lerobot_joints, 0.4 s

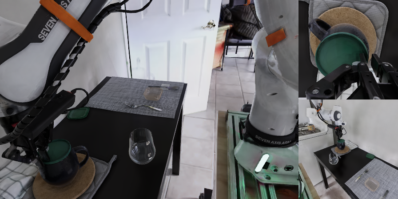R joints 17 23 9 -111 -5 133 28, 559 264 147, -1 0 -100, 1 100 0, 17. Camera 171 507 542, 28 -79 -54, -95 -30 -5
{"j1.pos": 17.1, "j2.pos": 22.9, "j3.pos": 8.5, "j4.pos": -111.0, "j5.pos": -5.1, "j6.pos": 133.4, "j7.pos": 28.4, "grip.pos": 20}

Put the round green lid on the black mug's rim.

{"j1.pos": 16.9, "j2.pos": 18.3, "j3.pos": 9.1, "j4.pos": -110.1, "j5.pos": -4.1, "j6.pos": 128.1, "j7.pos": 28.0, "grip.pos": 65}
